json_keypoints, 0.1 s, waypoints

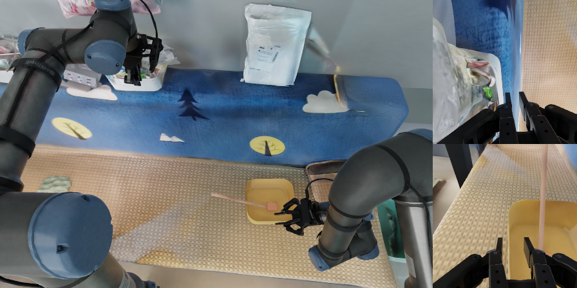R 323 -173 104, -4 79 -61, 99 10 7, 31. L 641 342 498, 12 15 -98, -99 -3 -12, 14. Camera 74 0 1121, 48 8 -87, 9 -99 -4
{"right": {"points": [326.9, -268.0, 177.5, 297.3, -176.0, 101.9, 347.9, -170.8, 105.6]}, "left": {"points": [626.8, 324.9, 616.3, 624.0, 341.8, 496.3, 657.8, 342.8, 500.5]}}

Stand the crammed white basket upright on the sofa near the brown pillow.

{"right": {"points": [328.9, -268.1, 174.1, 297.5, -176.6, 98.5, 348.6, -170.7, 101.9]}, "left": {"points": [627.5, 325.0, 616.5, 624.9, 341.9, 496.5, 657.9, 342.9, 500.6]}}
